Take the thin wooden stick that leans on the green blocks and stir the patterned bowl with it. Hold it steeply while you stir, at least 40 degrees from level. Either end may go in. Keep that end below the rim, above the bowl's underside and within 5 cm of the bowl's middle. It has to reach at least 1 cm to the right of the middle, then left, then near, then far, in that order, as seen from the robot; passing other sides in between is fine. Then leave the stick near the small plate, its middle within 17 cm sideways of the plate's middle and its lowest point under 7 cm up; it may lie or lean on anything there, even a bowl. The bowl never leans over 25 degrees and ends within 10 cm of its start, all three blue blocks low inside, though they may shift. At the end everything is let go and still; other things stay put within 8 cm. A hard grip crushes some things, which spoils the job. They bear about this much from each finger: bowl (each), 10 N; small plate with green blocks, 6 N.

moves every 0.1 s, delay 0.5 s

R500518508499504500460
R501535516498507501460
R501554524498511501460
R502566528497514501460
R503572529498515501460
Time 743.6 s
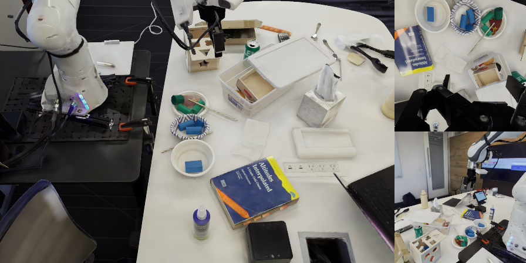C554 R520666441510599507483495598088e402557442

R503573529498515501468
R504573527499515500477
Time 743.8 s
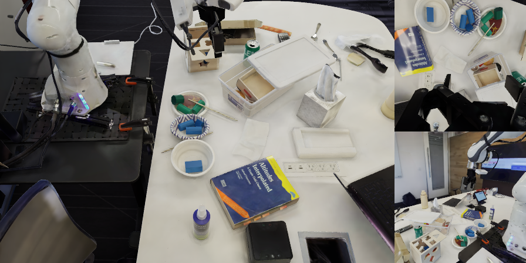C554 R520669442510599506485495599076e404557442

R505573526499516500486
R505573524500515501500
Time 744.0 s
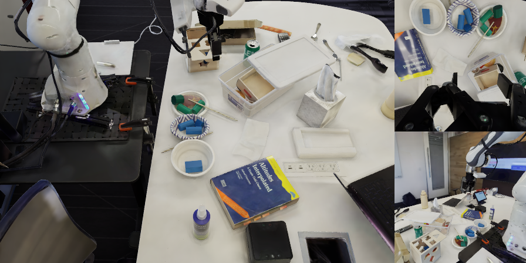C554 R520678446509599504491497600057e409557443

R505574524500515501500
R505576522501515501500
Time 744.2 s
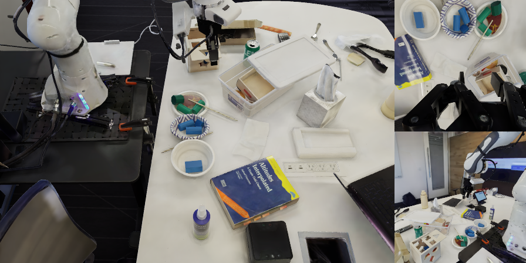C554 R520689451509600503499497600038e417557445

R507577521501515501500
R509577518501515501500
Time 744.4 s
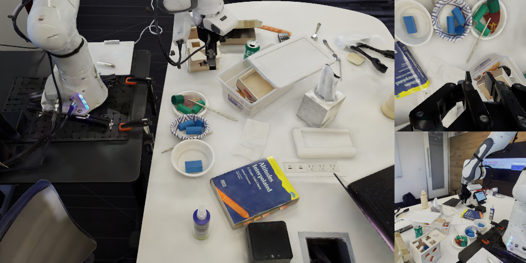C554 R520699455509600502506497600024e426558446

R511578514500515501500
R512568509500513501500
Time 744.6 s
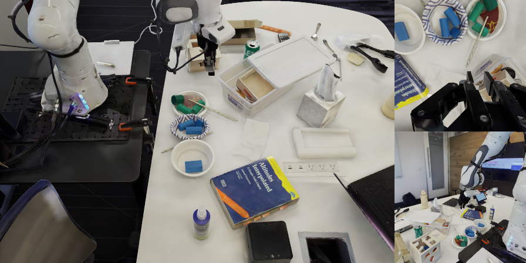C554 R519710459509600502514497599024e436561448

R512558505500511501500
R512537501500508500500
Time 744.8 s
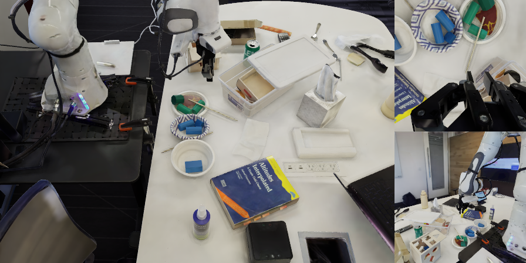C554 R518720462508600502522496598024e447565450

R511520499500505499500
R510507499500503499500
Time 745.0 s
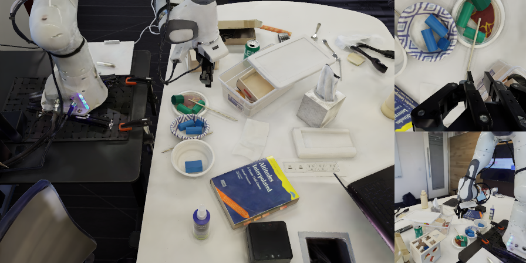C554 R518731465508600502528496596024e457571453

R508501499
R507499499
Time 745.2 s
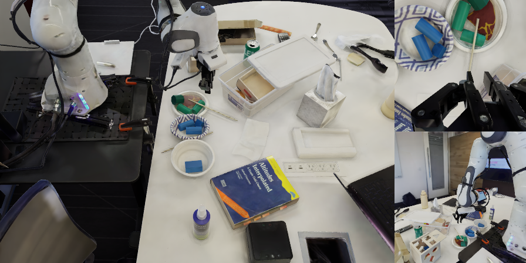C554 R518741466506600502533496594024e465577455

R506499499
R504500499
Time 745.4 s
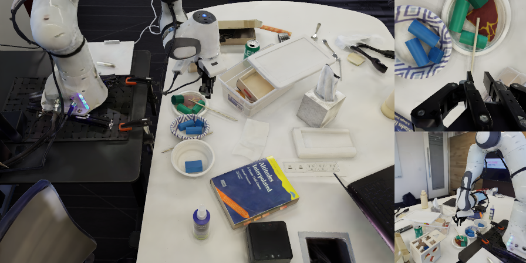C554 R519745466506600502535496593024e469581456

R502500499
hold
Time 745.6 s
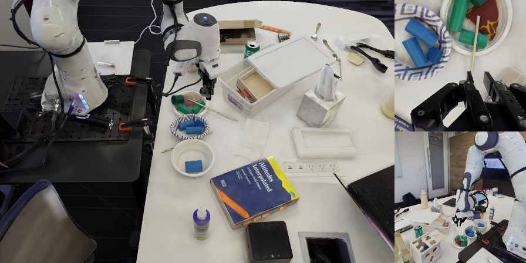C554 R519746466506600502535496593024e470582456

hold
hold
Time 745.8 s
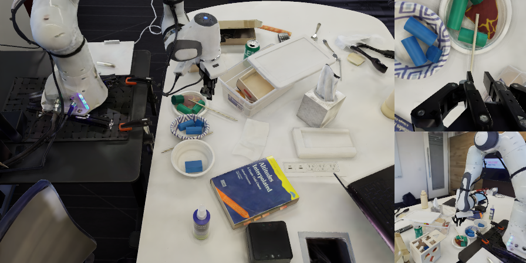C554 R520746466507600502536496593024e470582456

hold
R499516502
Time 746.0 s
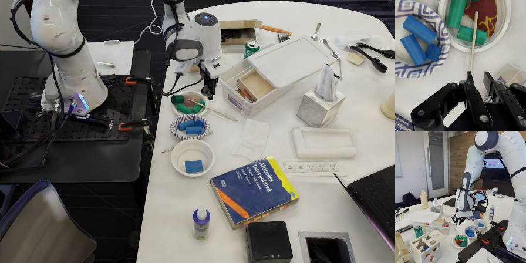C554 R521745466507600502537496593024e470582456

R498530503
R499542503
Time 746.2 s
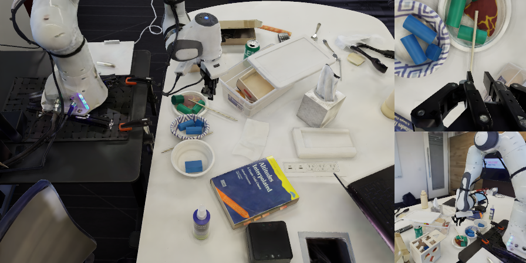C554 R521745466507600502537496593024e470582456

R501550502
R504547502
R506542502
R507532502
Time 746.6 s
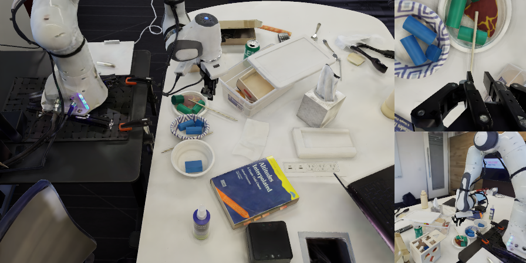C554 R520748466507600501537496593024e472584457

R507524502
R506514502
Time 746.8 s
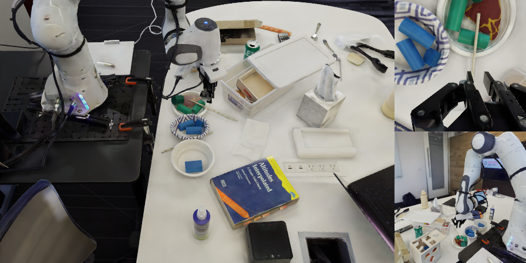C554 R519754466506600501537497593024e475589458

R504506502
R503502502
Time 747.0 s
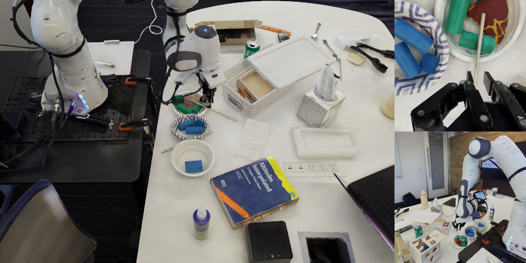C554 R519761466506600501537497593024e479595459

R502499502
R502499502
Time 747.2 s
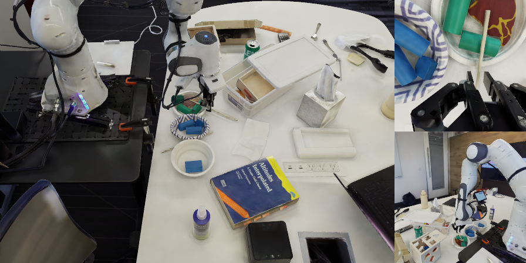C554 R520765466506600501537497593024e482599460

R501499501
hold
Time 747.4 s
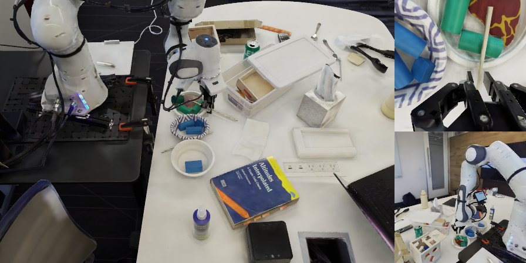C554 R521767466506600501537497593024e483601460

hold
hold
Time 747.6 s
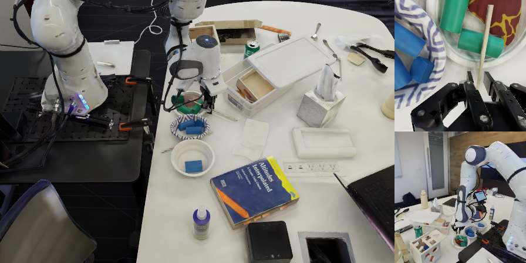C554 R521767466506600501537497593024e483601460

hold
hold
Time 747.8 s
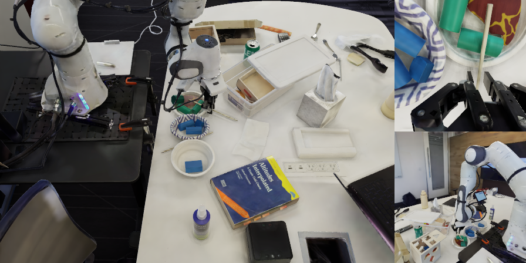C554 R521767467507600501537497593024e483601460

hold
hold
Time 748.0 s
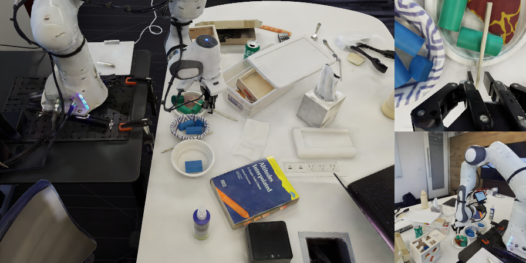C554 R521767467507600501537496593024e483601460

hold
hold
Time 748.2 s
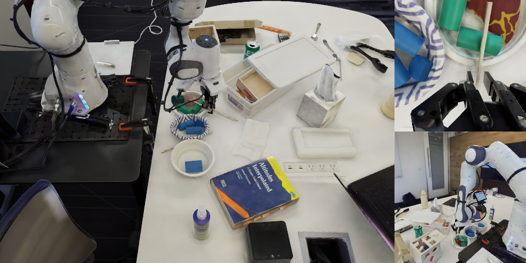C554 R521767467507600501537496593024e483601460

hold
R499499500500500500476
R499499500500500500476
R500499500500500500479
R500499500500500500489
R500499500500500500495
R500499500500500500495
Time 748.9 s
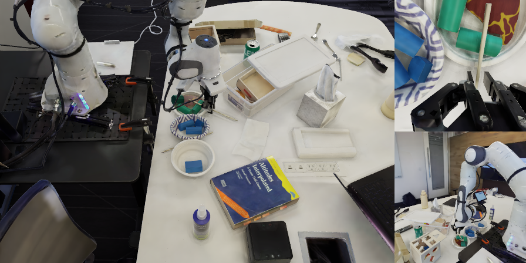C554 R521767467507600501537496593021e483601460

R500499500500500500495
hold
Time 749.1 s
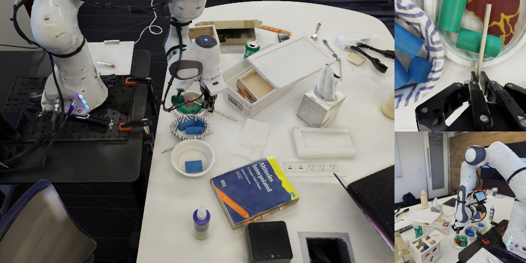C554 R521767467507600501538496593005e483601460

hold
hold
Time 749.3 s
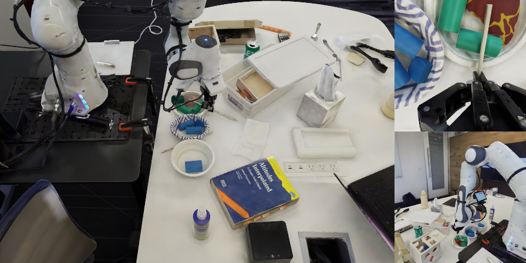C554 R521767467507600501538496593005e483600460

hold
R499484499499499503495
R498469499499499506496
R492448498498499513496
R486431497498500520496
R475424494499500524496
R465423492501500525495
R455435488503500526496
R449446486505500526495
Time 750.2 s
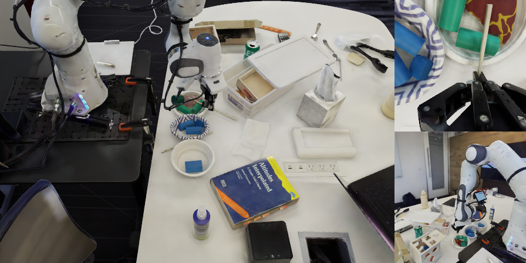C554 R521763467503600501537498593005e480596459

R449460485507500525496
R451468485508500525495
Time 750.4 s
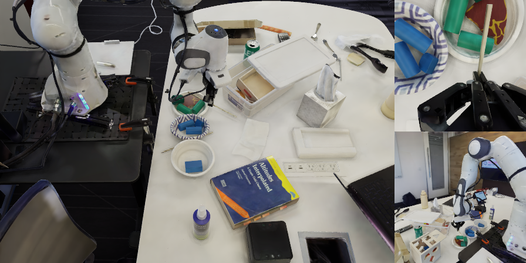C554 R519753467491600500537504593005e474588457

R454476484510501524495
R458480484511501524496
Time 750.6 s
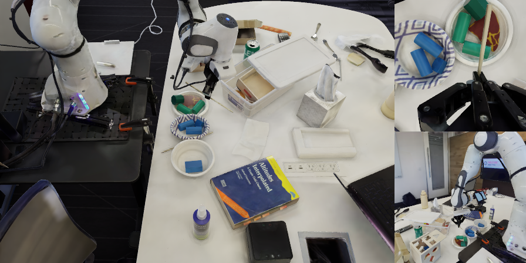C554 R514742466478598501537507593005e468580454

R464484484513502523496
R469487483514503522496
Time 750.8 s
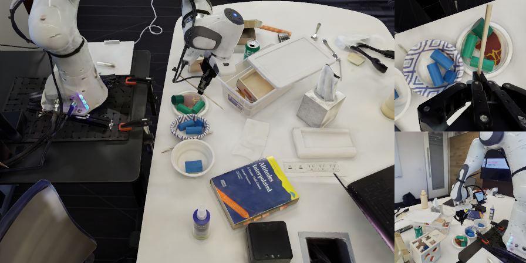C554 R506736464465594504536509593005e464576451

R473493483514503521496
R476498482514503520496
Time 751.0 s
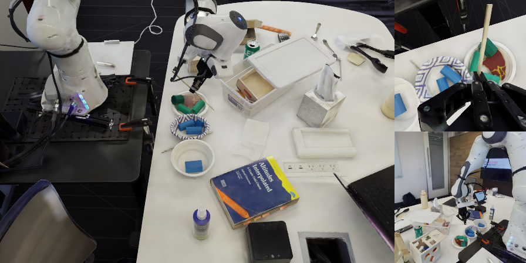C554 R498732461454588508535509593005e463574448

R487502487510502515496
R496503491505502509496
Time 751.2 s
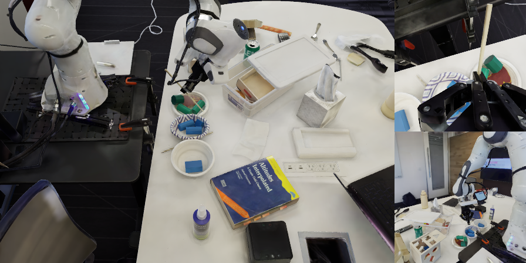C554 R490729459444581514534507594005e462574445

R503503495502501506496
R505500497500500504496
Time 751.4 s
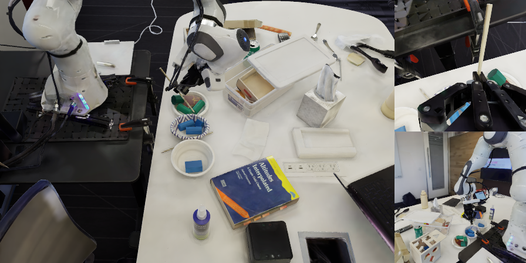C554 R485727456436574521535503594005e464575442

R505499497499500503496
R505499497
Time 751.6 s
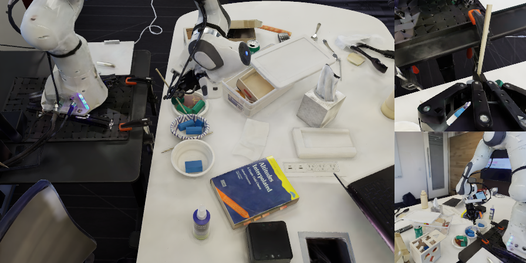C554 R481727454431567527536500593005e466577439

R504500497
R502501497
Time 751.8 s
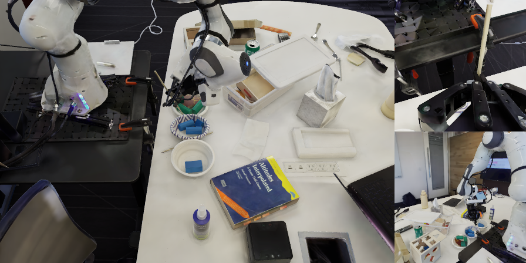C554 R480727454429565529537498593005e467579438

R501502498
R500501498
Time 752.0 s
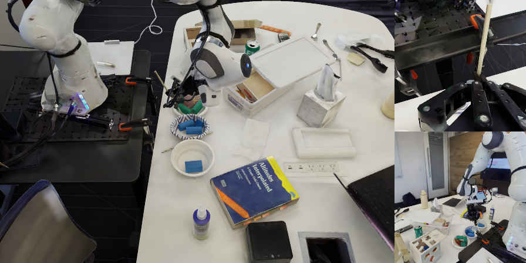C554 R480727454429564529536498593005e468580437

R499500499
hold
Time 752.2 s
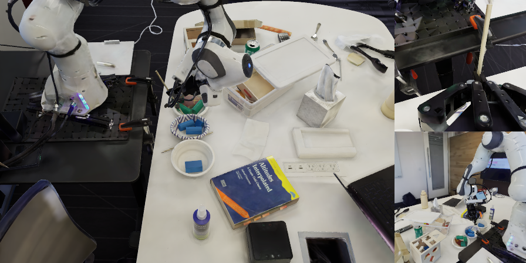C554 R481727453428563529537498593005e468580438

hold
hold
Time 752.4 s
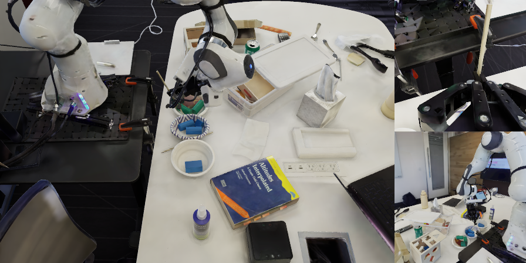C554 R482727453428563529536499593005e469580438

hold
hold
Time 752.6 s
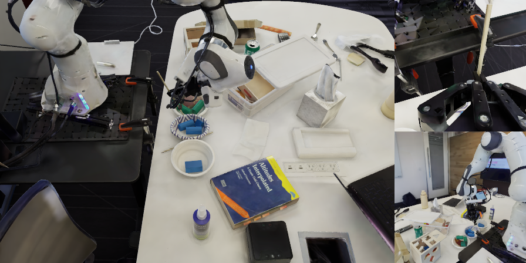C554 R482727453428563529537499593005e469581438

R498507497
R497515494
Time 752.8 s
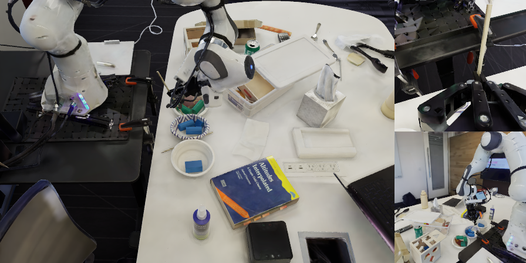C554 R482727453428563529537500593005e469581438

R495521489
R495525484
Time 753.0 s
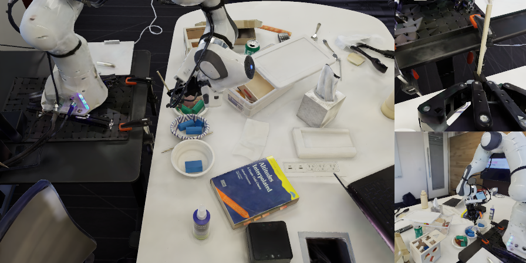C554 R482727453428563529537500593005e469581438

R497522478
R500516474
R506509472502498498496
R511505472502498497496
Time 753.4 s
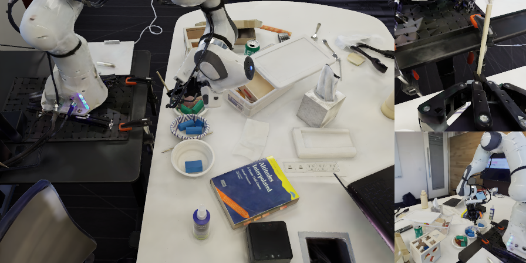C554 R481729452427562529538501593005e470582438

R517502476502498498496
R520500480502498499496
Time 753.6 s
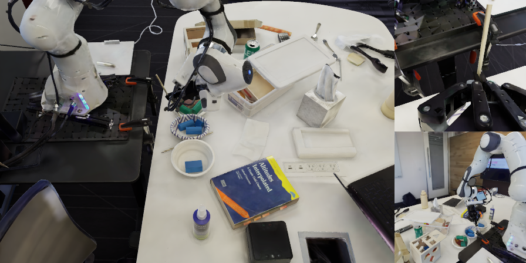C554 R479731450427562529538502592005e471583437

R524501489503497499496
R525502495503497500496
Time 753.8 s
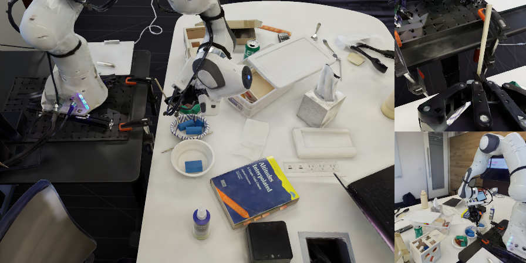C554 R480733446427562529538502592005e472584436

R523504504503497500496
R521506512502497500496
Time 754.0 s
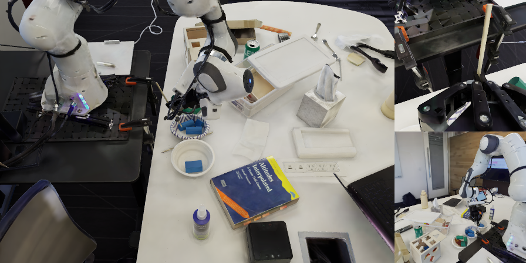C554 R482733443428563529539502592005e472585435

R516508520502497500496
R511509525
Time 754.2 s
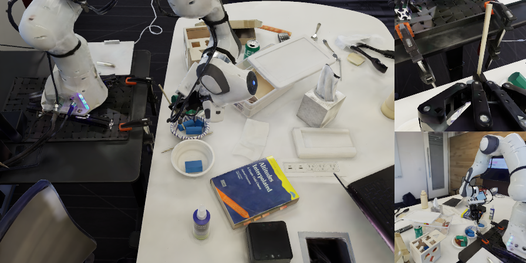C554 R485732441428564529539502592005e473585434

R505509528
R500508529
